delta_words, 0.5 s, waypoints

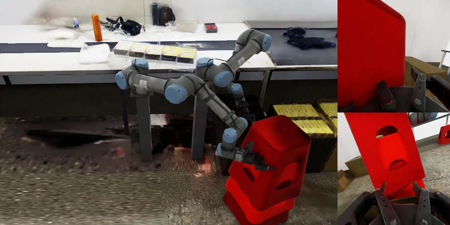R 579 1386 1525, 9 26 -96, -96 27 -2, 67. L 588 1224 1034, 93 0 -37, -37 -16 -92, 65. Camera 1896, 0 63 77, 100 0 0

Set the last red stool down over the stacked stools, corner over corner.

R tipaway 0 close 1 L left 86 down 3 away 27 tipaway 0 open 1
